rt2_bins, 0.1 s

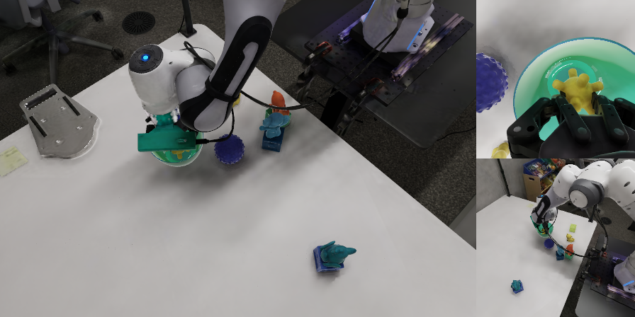R 637 -203 36, 0 0 -100, 74 -67 0, 39. Camera 805 234 826, -30 -33 -90, -73 69 -1

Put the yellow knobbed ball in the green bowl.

0 128 128 128 128 128 128 61
